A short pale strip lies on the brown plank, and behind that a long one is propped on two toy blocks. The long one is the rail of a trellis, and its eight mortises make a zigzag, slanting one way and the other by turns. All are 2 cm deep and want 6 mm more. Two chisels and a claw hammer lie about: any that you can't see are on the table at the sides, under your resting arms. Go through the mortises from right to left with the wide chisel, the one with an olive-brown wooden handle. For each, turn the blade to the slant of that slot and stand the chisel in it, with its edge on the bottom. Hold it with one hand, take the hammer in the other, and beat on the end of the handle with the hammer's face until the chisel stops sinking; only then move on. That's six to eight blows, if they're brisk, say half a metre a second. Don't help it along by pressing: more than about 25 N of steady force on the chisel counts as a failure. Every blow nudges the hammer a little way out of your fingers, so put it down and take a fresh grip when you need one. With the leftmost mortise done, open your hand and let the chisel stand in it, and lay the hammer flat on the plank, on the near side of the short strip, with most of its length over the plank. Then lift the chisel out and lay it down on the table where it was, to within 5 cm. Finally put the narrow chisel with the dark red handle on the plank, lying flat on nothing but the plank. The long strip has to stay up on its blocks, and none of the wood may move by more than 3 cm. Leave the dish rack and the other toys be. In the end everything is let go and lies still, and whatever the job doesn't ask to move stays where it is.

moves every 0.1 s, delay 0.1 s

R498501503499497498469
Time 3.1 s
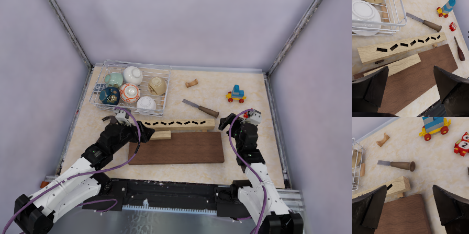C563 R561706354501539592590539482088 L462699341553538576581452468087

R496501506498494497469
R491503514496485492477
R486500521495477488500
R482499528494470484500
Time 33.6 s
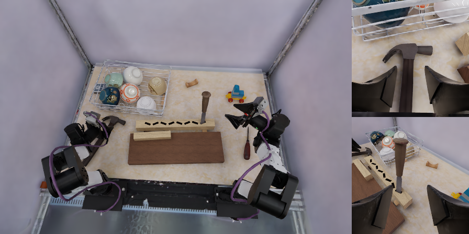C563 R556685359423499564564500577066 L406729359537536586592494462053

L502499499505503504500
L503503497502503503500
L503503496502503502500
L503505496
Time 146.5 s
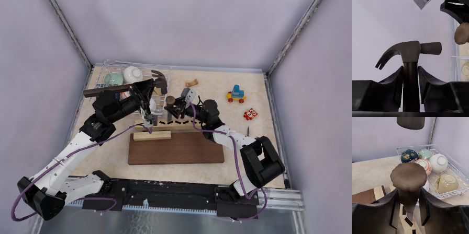C563 R484681363408493539539495592031 L475644362582505557498600494027

R502491497501501500490 L499481497503502499490
R500496499498503499490 L499484498
R496503502496510499490 L495488499
R492509504493517499490 L492489500
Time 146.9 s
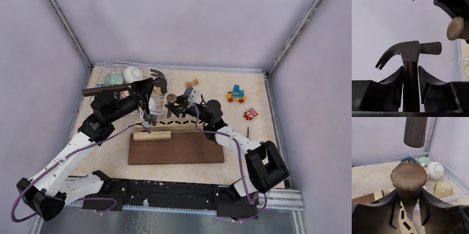C563 R485673361409487540541490591031 L475642361583504555499600495027

R487514506491527499490 L489493500
R487520509489536498490 L489496500
R489524515487542498490 L490500499
R494526520487546498490 L491504499
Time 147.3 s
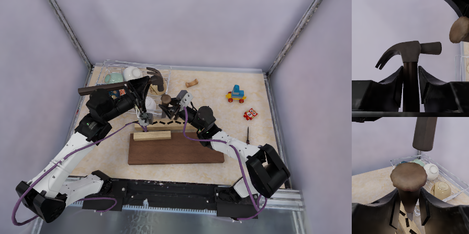C563 R479672359418485555556494582031 L471640362583502556500600497027

R500528523488545497490 L491508500
R501528526489543497490 L492512501
R503528524491535496490 L492515502
R504527519493528496490 L492516503
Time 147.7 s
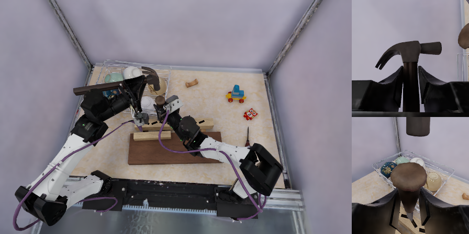C563 R475675361442489581581501558031 L468639362583501556500600498027

R505524514495519496490 L495513502
R503520510496512496490 L498510501
R499515507497506497490 L501508500
R496511505498503498490 L502507500
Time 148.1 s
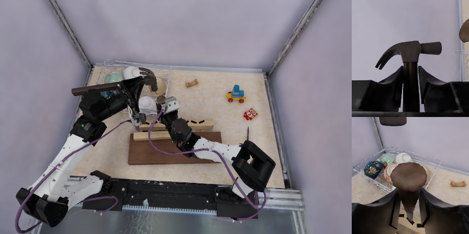C563 R478679364459493591591502541031 L466641362583501556500600498027

R493510504498501498490 L502508501
R492510503498501498490 L501508502
R492511503498501497490 L501507502
R492511503498500497490 L500504502
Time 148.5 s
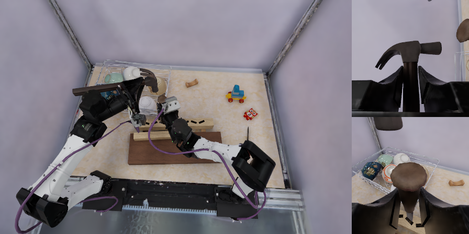C563 R479679364460493592592502540031 L466642362584501555500600498027

R492510502498500497490 L500503502
R494509500 L500501502
R497505499 L500501502
R499503499 L500501502
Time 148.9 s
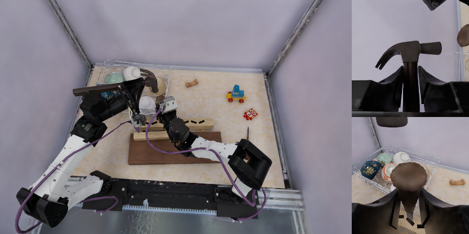C563 R476681365460494592592501540031 L466642362584502555500600497027

R501503500 L500501502
R501503500 L500501502
R501502500
hold
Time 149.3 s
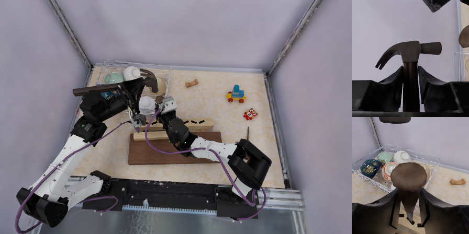C563 R476682365460496592592500540031 L466642362584502555500600497027

hold
hold
hold
hold
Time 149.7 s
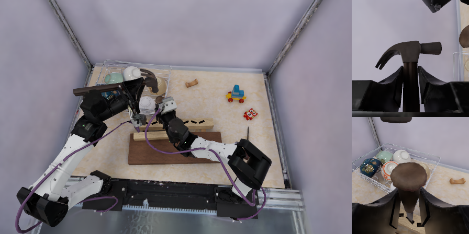C563 R476682365460496592592500540031 L466643362583502555500600497027

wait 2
R500499501 L500494499
R500499502 L501490499
R500500502 L502486498
R499500503 L502481498
R499502503 L502483497
R499504503 L500487498
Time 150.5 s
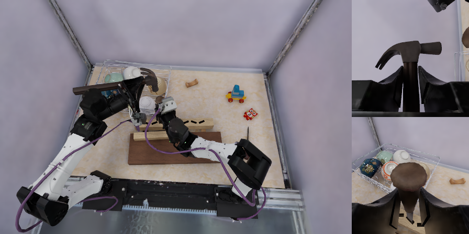C563 R476682365460496592592500540031 L466640363583501555500600498027

R498507503500500499490 L501494498
R498510504 L501498498
R497512504499500498490 L501497498
R497512504 L501497498
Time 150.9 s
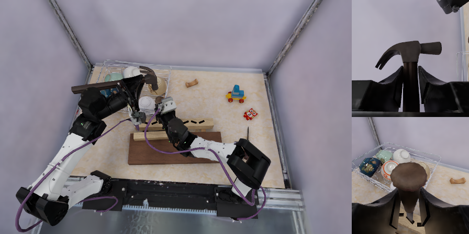C563 R476684365460497592592499540031 L466639363583501555500600498027

R498510503499500498490 L501496498
R498510504 L501496498
R499507503 L501498499
R499506503
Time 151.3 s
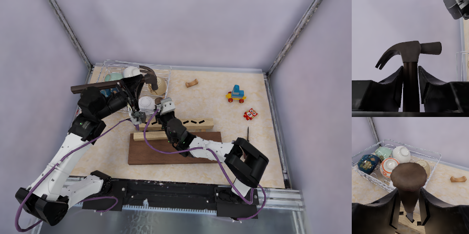C563 R475686365460499592592498540031 L466638362583502556500600497027

R499504503
R499503503
R499503503
R499502502
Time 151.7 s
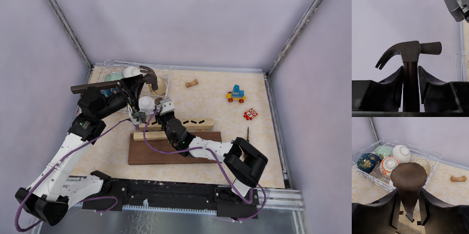C563 R475687365460500592592498540031 L466638362583502556500600497027

hold
R500497500
R500496500
R500497500
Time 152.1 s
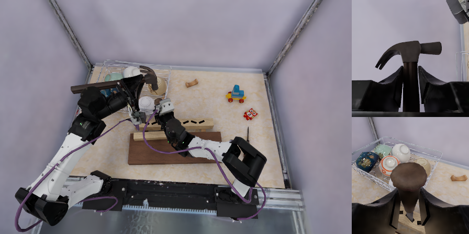C563 R475688366460500592592498540031 L466638362583502556499600497027

R500498500
hold
hold
hold
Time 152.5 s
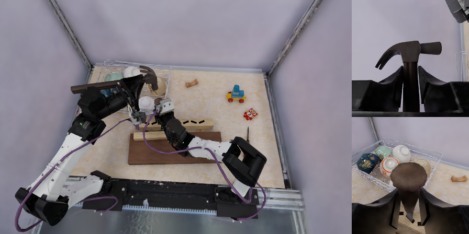C563 R475687366460499592592498540031 L466638362583502556500600497027

hold
R499509501499500498490 L500516499
R497517502498500496490 L501532499
R497517502498500496490 L501531499
R498514501498500497490 L500524498
R499506500 L499505497
R500504500 L498494496504500499490
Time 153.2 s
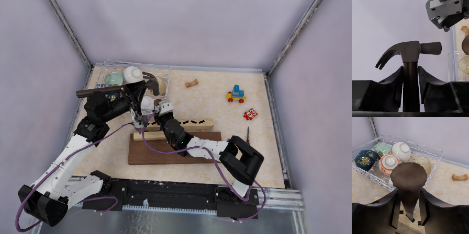C563 R474690366460501592592497540031 L467648363583505555498600494027

R500504500 L498544497504500499490
R500504500 L498594498503500499490
R500505500 L498543497
R500506500 L499464499
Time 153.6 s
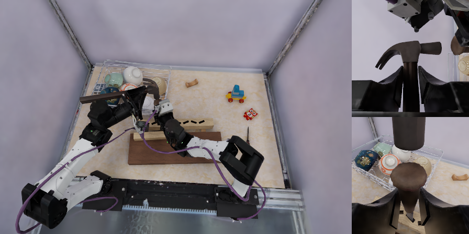C563 R474691366461501592592497540031 L466662361583500556500600500028

R499505500 L500436500496500501490
R499504500 L499448499
R499504499 L499536498
R499504499 L501625503490500503490
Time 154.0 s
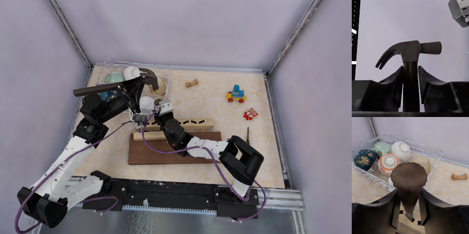C563 R474691366461501592592497539031 L466639361583492555503600509027

R499506500 L502579505487500504490
R499507500499500498490 L501490504489500503490
R498504499 L500435500496501501490
R499504499 L499449498
